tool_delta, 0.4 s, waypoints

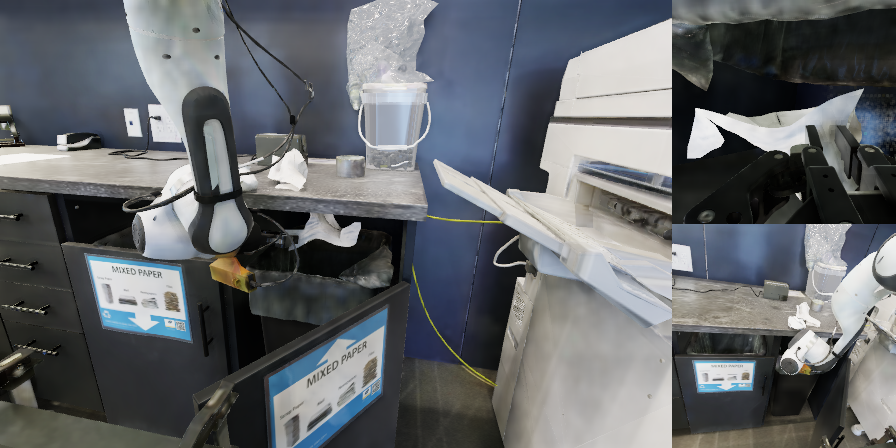R -106 294 764, 64 29 71, -76 11 64, 18. Camera 162, 1 31 95, 100 -2 0

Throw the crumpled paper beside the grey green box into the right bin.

R504522526496499499482
